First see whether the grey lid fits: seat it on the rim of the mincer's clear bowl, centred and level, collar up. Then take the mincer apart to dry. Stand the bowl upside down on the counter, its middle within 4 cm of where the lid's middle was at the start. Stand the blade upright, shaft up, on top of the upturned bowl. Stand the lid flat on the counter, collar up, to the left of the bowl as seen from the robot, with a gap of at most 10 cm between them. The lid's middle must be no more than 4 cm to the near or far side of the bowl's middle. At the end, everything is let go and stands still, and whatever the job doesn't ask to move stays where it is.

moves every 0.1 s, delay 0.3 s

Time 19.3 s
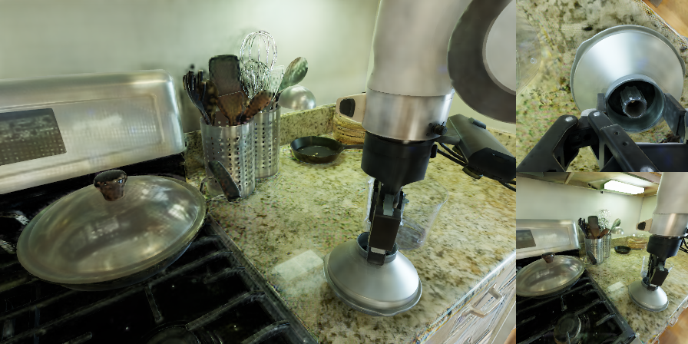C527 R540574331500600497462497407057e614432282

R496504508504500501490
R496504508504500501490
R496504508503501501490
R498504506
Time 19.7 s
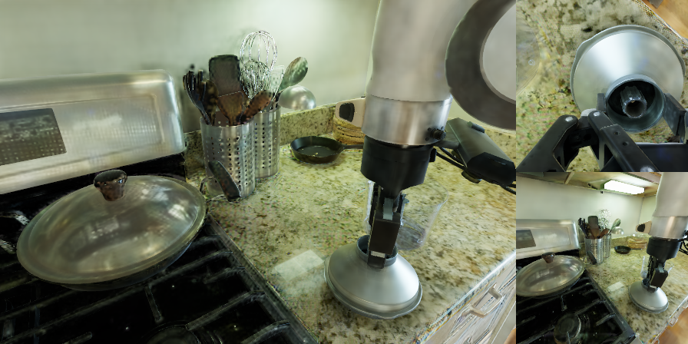C527 R540575331501600497463497407057e613433283

R499503505
R500501504
R500501502
hold
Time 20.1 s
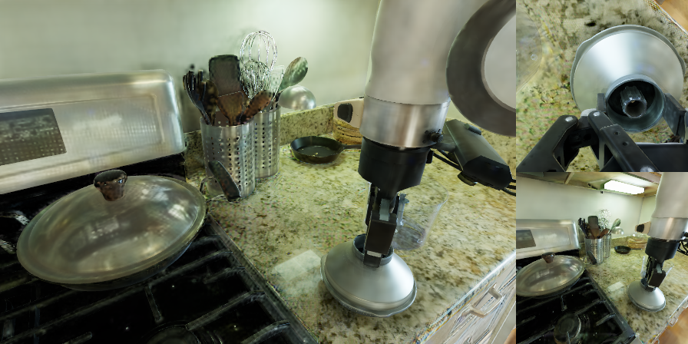C527 R539576333500600499463499407057e612433283

hold
hold
R500501500500500500518
R500501500500500500518
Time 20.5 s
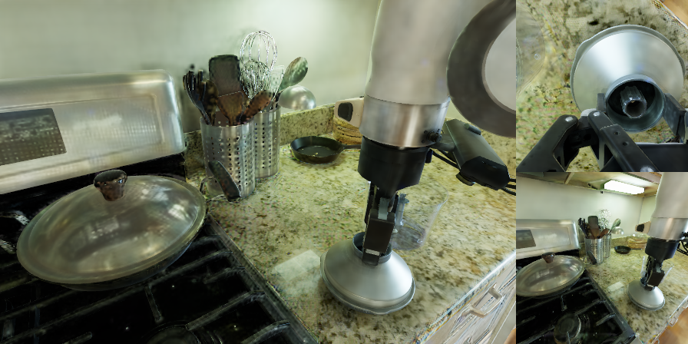C527 R539576333500600500462500408057e612433283

R500501500500499500518
R500501499500499500512
hold
hold
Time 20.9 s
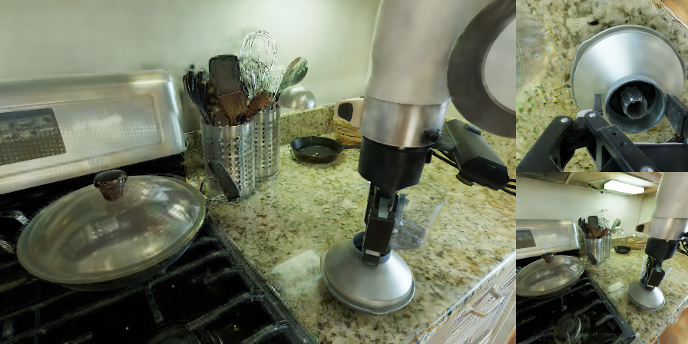C527 R540576334500600500462500408067e612433283

hold
hold
hold
hold
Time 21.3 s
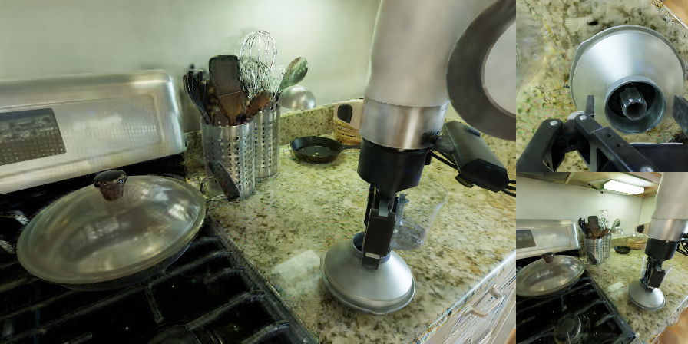C527 R539576333500600500462500407075e612433283

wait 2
R503487504
R505475507
R516464520500497499489
R528456530499496499489
R535461536499495499485
R537470536499495499493
R536479533498495499494
R525488520498496499500
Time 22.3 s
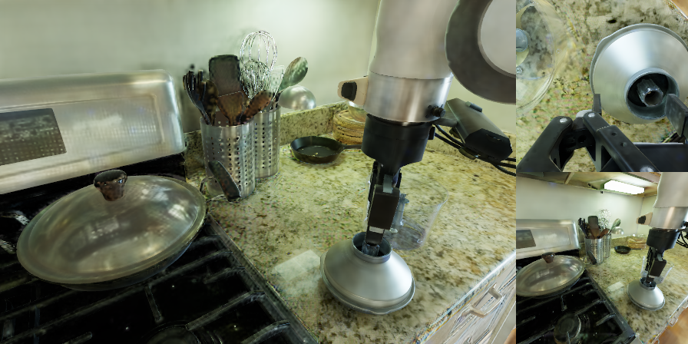C527 R543569340500600501464501407063e616432281

R523492520497497499495
R523494520497496499495
R523495523497496500495
R522495522498497500500
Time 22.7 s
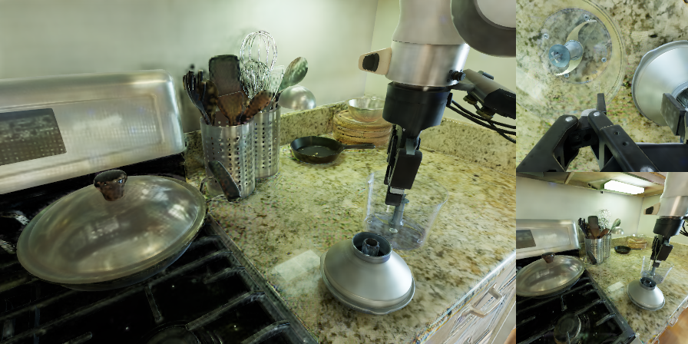C527 R552563352500600502467502406057e620431280

R515497515497498500500
R511498511497498499500
R508499509497498499500
R507499509497498499500
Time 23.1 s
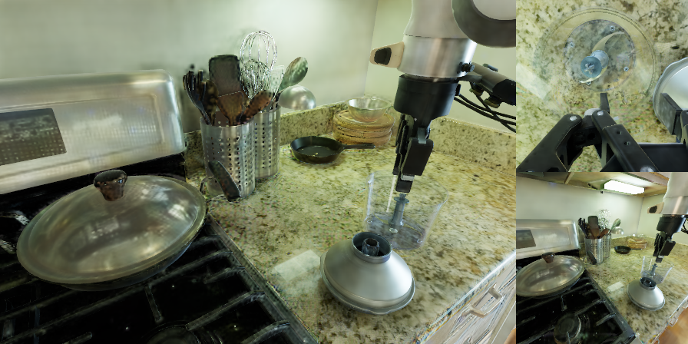C527 R559562359499600502470502405051e622431281

R508500509497498499500
R508500508497498499500
R507500507497498499500
R507500507497498499500
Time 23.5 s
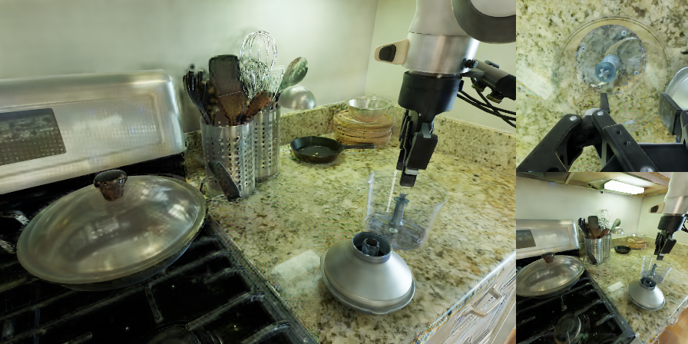C527 R561562363499600502471502404051e622431282

R506500507497498500500
R505500505497499500500
R503500503497499500500
R501500501497499500500
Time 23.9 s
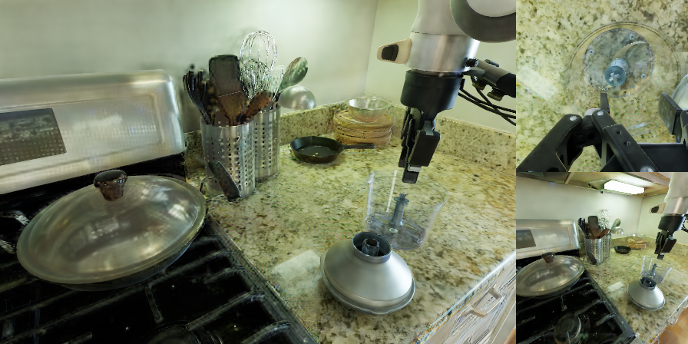C527 R564562365500600502472502404051e622431283

R500500499497499500500
R499499499497499500500
R499499499497499500500
hold
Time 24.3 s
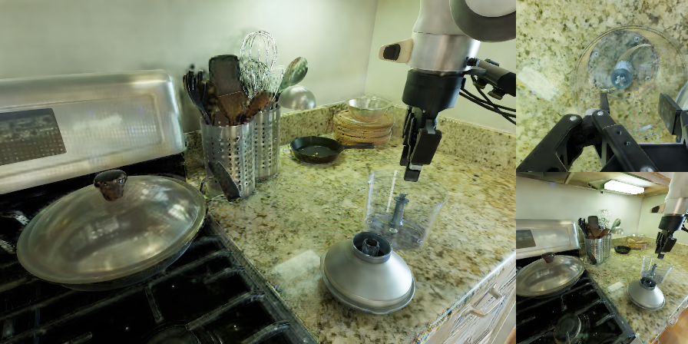C527 R565562366500600502472502404051e622431283

R498500499
R497501498
R497501498
R497500498
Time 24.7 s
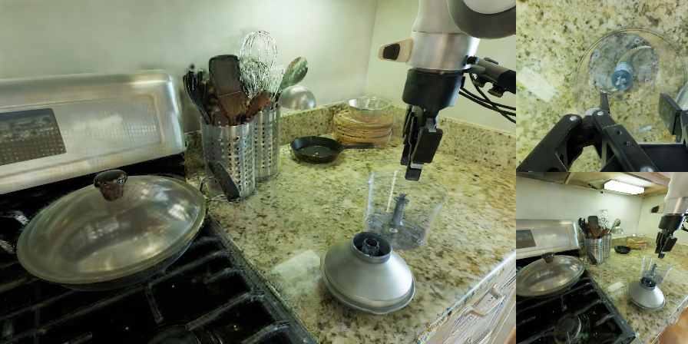C527 R565562367500600501473501404051e622431284

R498500498
hold
hold
hold
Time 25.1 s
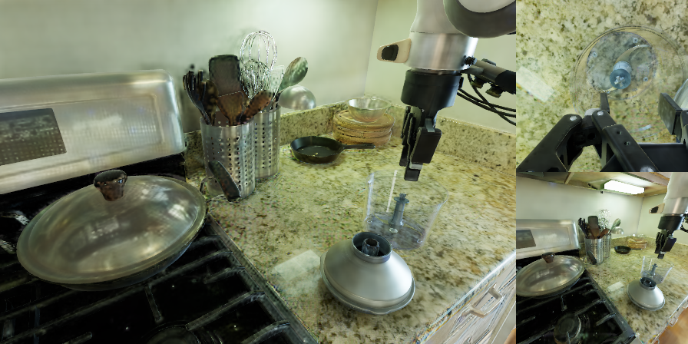C527 R565562366500600500473500404051e621431284

hold
R502512501
R504524502
R504533503500500500494
R504536505501500500494
R503534505502500500495
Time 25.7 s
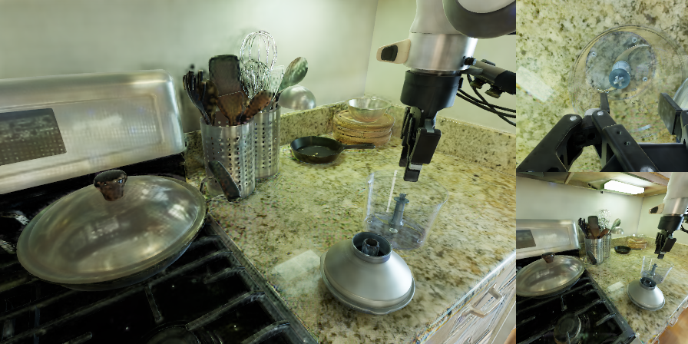C527 R565563366500600499473499404051e621432285

R502528504
R501521503
R501516503
R501513502
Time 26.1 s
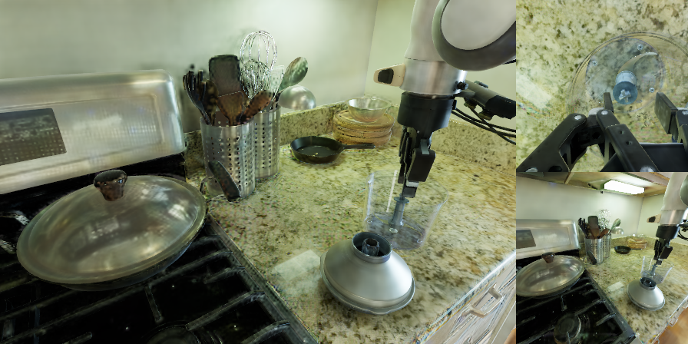C527 R566572367501600498473498404045e617434290

R501512502
R501512502
R501512502
R501512501
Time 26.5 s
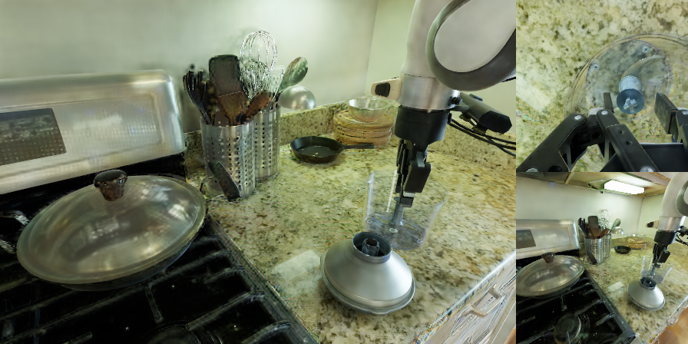C527 R566576367502600498472499404045e615435293

R501509501
R501506501
R501503501
R501502501
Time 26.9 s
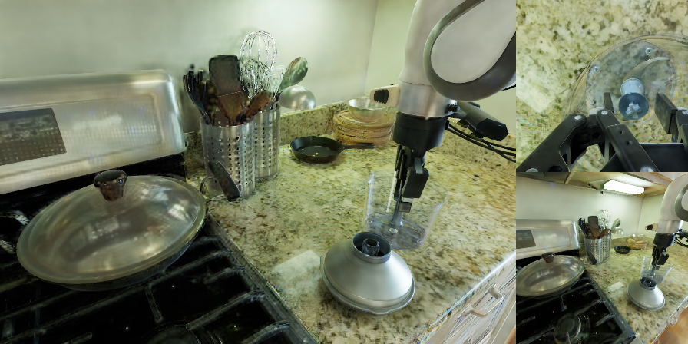C527 R566579367502600498473499404045e613436295

R501502500
R502501499
hold
hold
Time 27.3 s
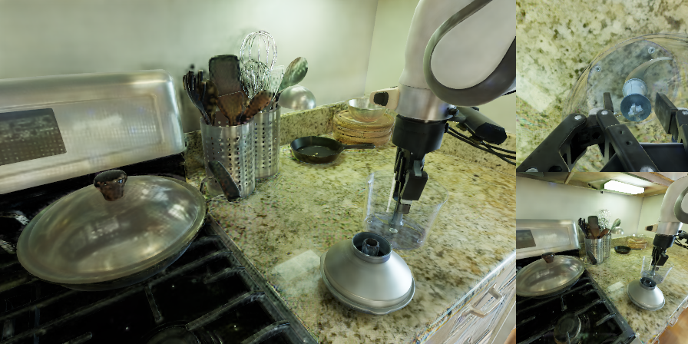C527 R566580368501600500473500404045e613436295

hold
hold
hold
R499498499
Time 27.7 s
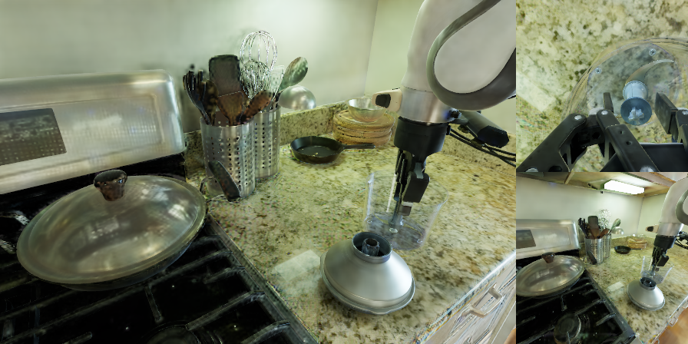C527 R566581368501600500473500404045e613436295

R499498499
hold
hold
hold
hold
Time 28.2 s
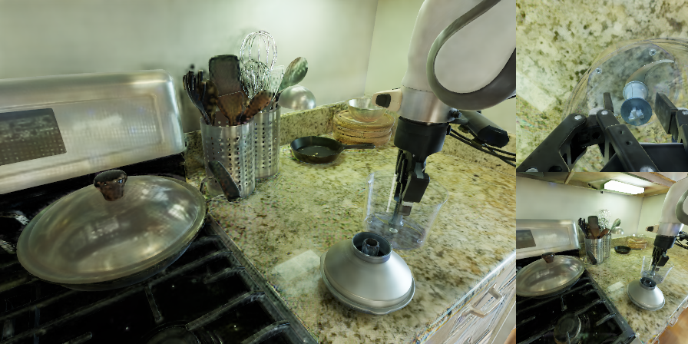C527 R566581368500600500473500404045e613436295

hold
hold
hold
hold
hold
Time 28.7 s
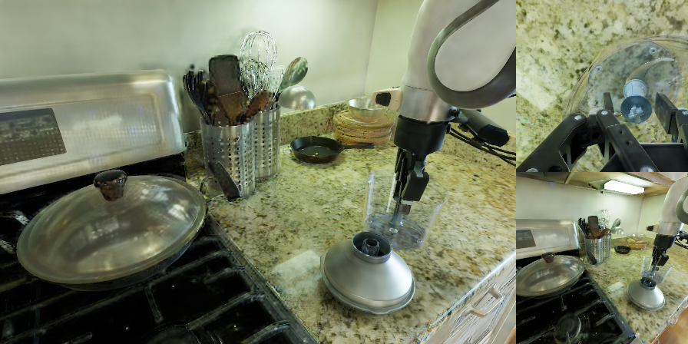C527 R566580368500600500473500404045e613436295

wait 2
R500500500499500500460
R500500500499500500460
R500500500499500500460
R500500500499500500468
R500500500499500500472
R500500500499500500472
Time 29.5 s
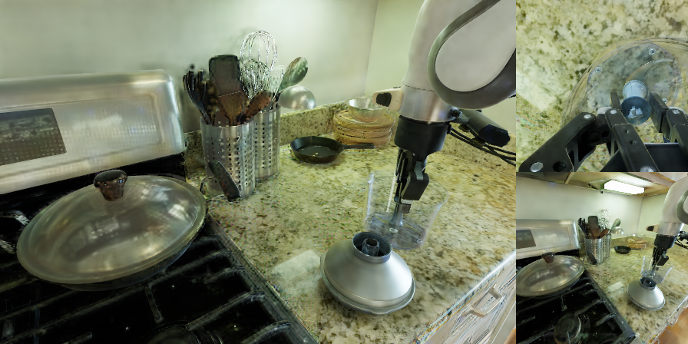C527 R566580368500600500473500404030e613436295

R500500500499500500472
hold
hold
hold
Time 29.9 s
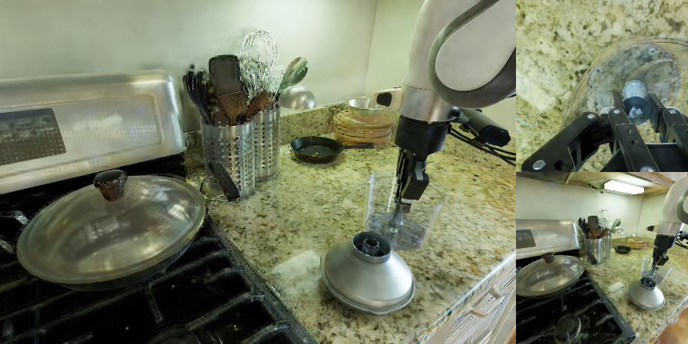C527 R566580367500600500473500404028e613436295

hold
R499490502
R499481502
R499461502
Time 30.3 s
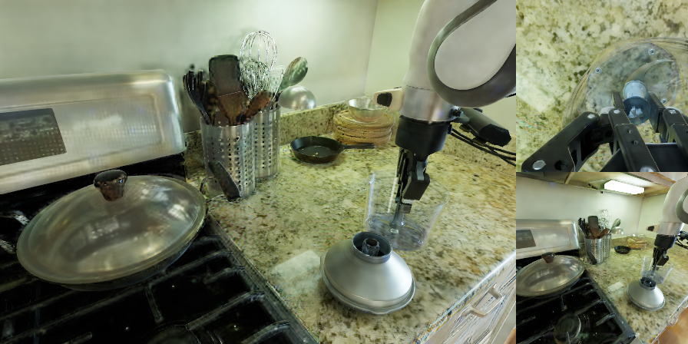C527 R567580367500600499473499404028e614436295

R499445502
R496433501502499501490
R494430499
R482446496502495500490
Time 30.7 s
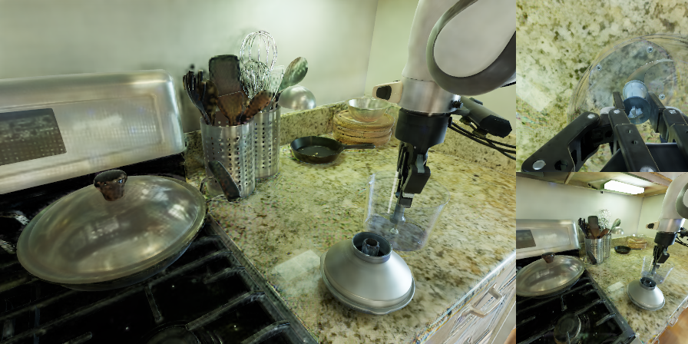C527 R566575367501600498473498404028e615435293

R470464495502492499490
R469482496501492499490
R462496497501491498490
R459503499501490498490
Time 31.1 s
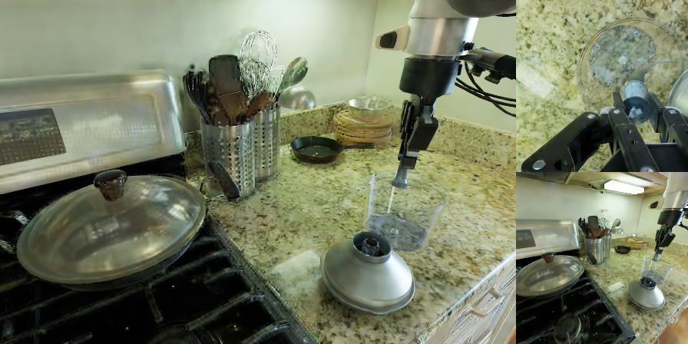C527 R562556367499600499475499403028e622431283

R453507500500489498490
R463508503500491498490
R462512504500492498490
R460514505501492498490
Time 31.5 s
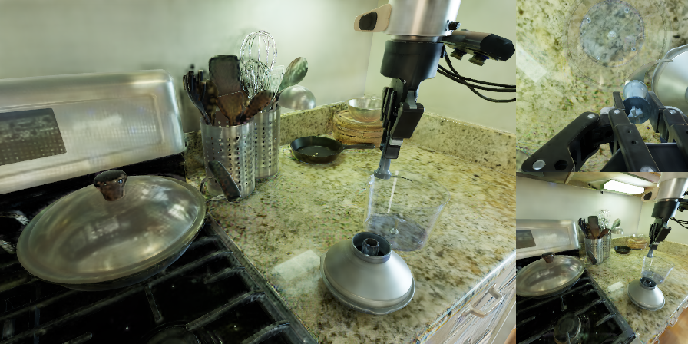C527 R552551364498600500484499401028e621431282

R455515504501492498490
R452522503501494498490
R452528504501495498490
R453533505501497498490
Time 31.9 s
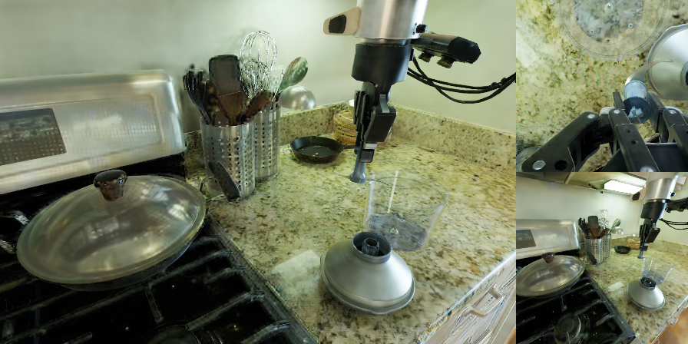C527 R541552362498600499493499400028e616433286

R466528507
R468533508503501498490
R469537509504502499490
R468541508504502499490
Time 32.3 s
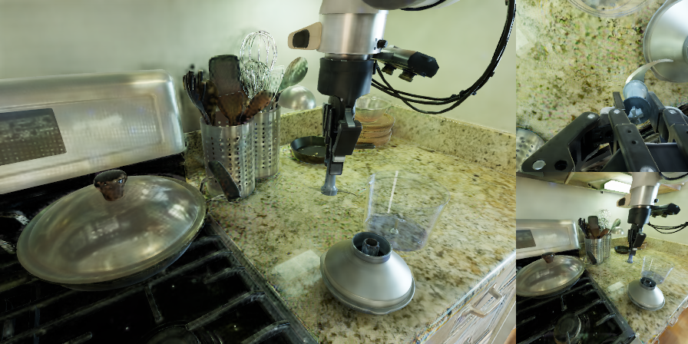C527 R528557360499600497500497400028e609436291

R473545508504502499490
R480545508504502499490
R485542509504502499490
R489536509504502499490
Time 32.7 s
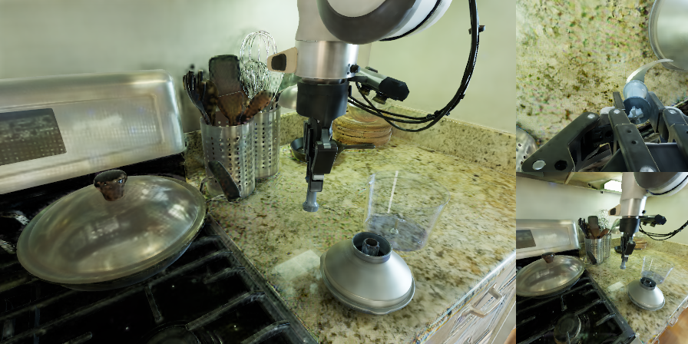C527 R521565359499600496501496400028e602440296

R491530509505502499490
R492525508505502499490
R492522507505502499490
R493520507505502499490
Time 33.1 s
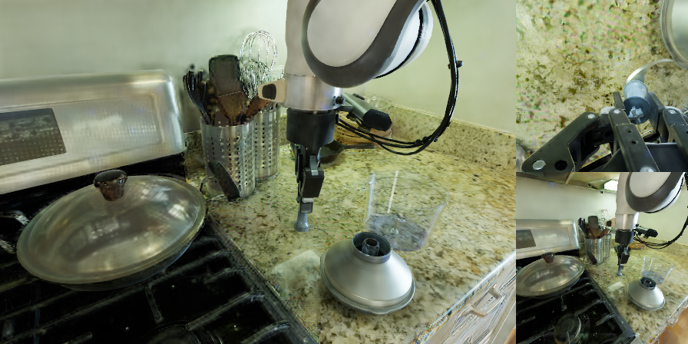C527 R519575360499600496501496400028e597444300

R493518507505502499490
R494518507504502499490
R494518507504502499490
R494517507504502499490
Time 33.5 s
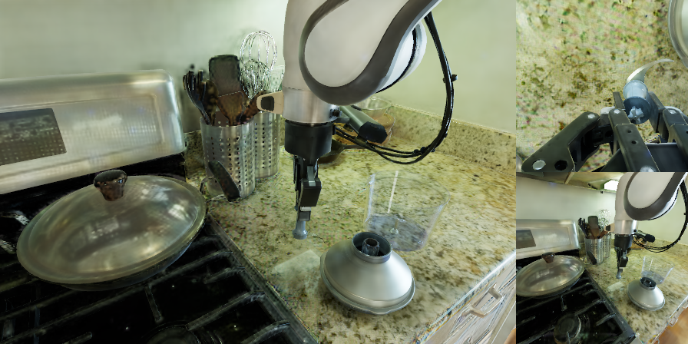C527 R518579360500600496500496400028e596446302

R494516507505502500490
R494514507505502500490
R495512506505502499490
R496510506504502499490
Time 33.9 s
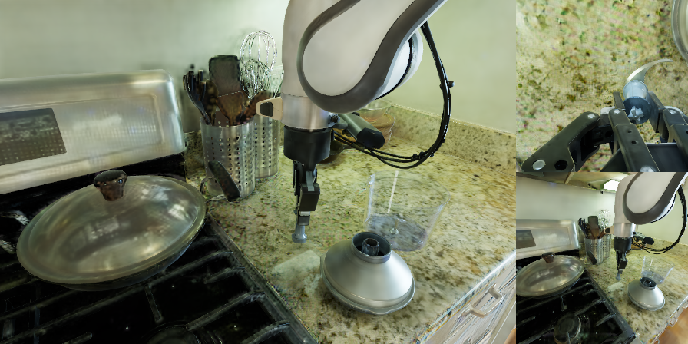C527 R518581360500600496500496400028e595447303

R496510506504502499490
R496510506504502499490
R496509505504501499490
R497507504503501499490
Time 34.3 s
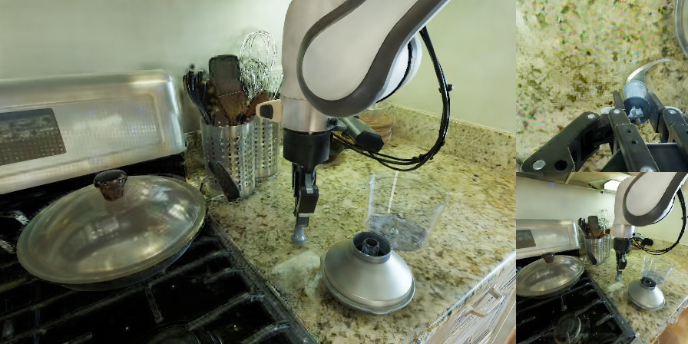C527 R518582360499600496500496400028e594447304

R498504502
R500503502
R501503501
R502503501
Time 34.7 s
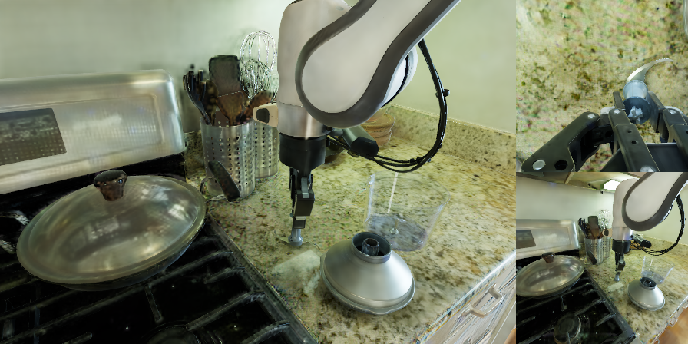C527 R516583361500600500499500400028e593448304

R502503501
R502503500500500500529
R502503500500500500529
R502503500499500500529
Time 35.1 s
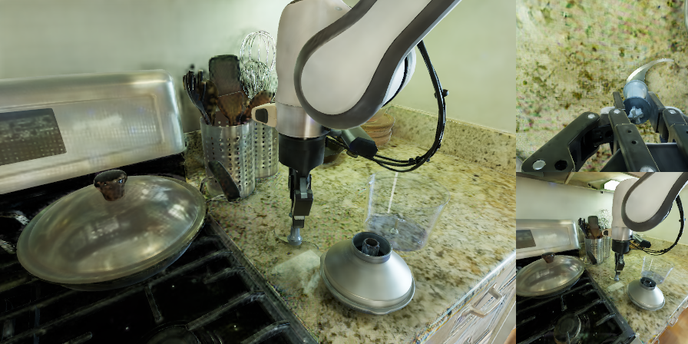C527 R516583361500600500498500400028e592449304

R502501499499500500521
R500497499500500500511
R499494500
R499494500
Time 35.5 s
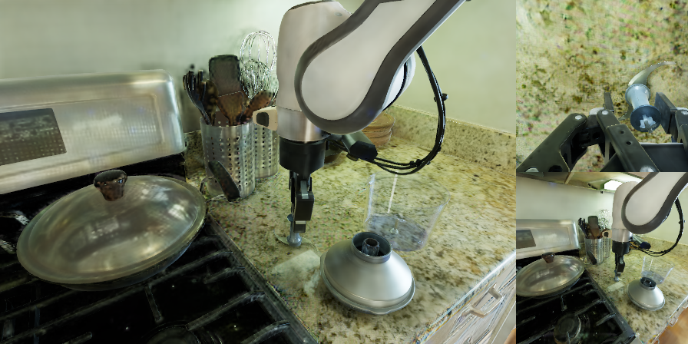C527 R517585361501600500498500400049e592449304

R500495499
R501496498
R502496498
R502497497
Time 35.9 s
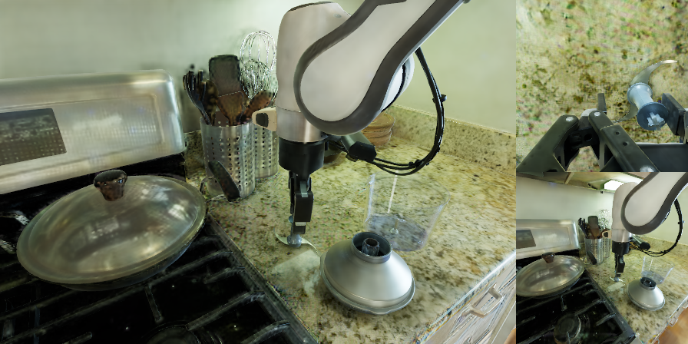C527 R516585362500600500498500400056e592449304

R502497497
R502498497
R504484497499499500500
R506470498499499501500
R518454503498497505500
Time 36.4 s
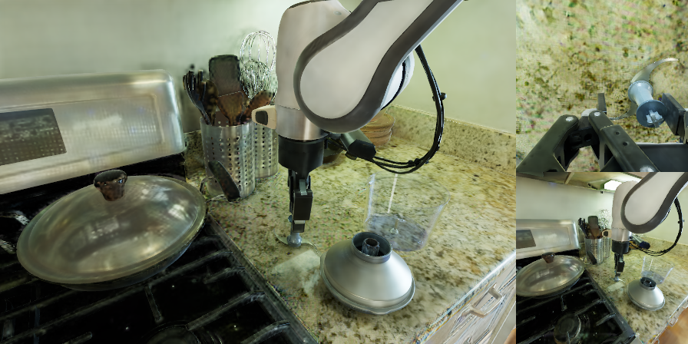C527 R516584362500600501498500400056e592449304

R530444508497495509500
R547445513496492515492
R559449516495490519493
R560464514496489520490
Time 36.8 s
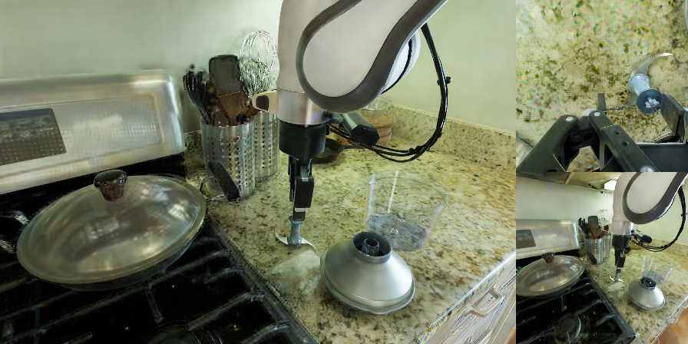C527 R516577364498600501499501400056e596446302

R555476513497489520500
R543487509498490518500
R538493509499489518495
R536495510499489519495
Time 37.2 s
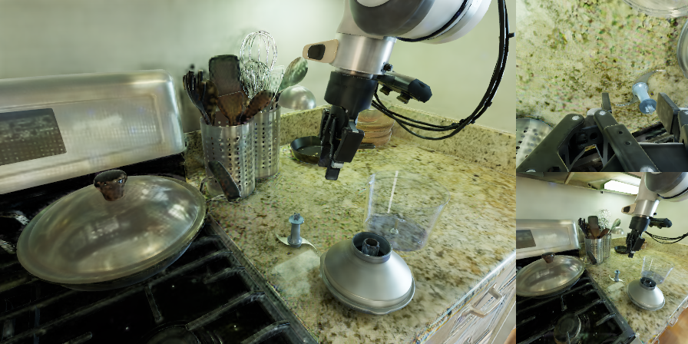C527 R532562371481598495507496400046e610437296

R533495510498490517500
R534494513498491517500
R531493513499491517500
R527493513499492516500
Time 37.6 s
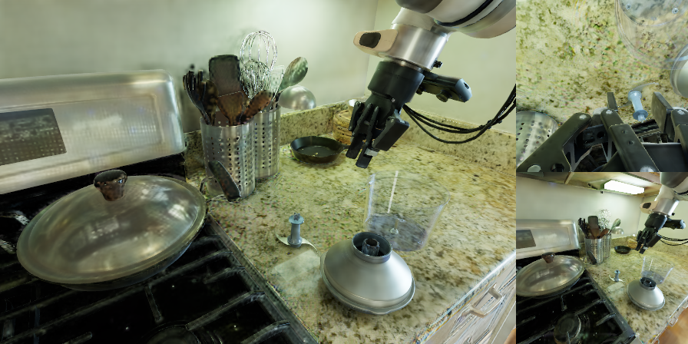C527 R545560374466593490517496402039e617435294

R522493512500493515500
R512494510500495511500
R507494510500496510493
R504494511500496510493
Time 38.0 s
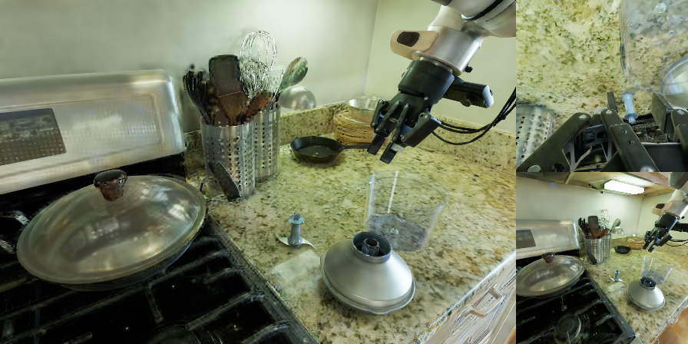C527 R556559377455588485525496403039e620435295

R504495512500496510495
R505496513501497509500
R505497514501498509500
R504498514500498508500
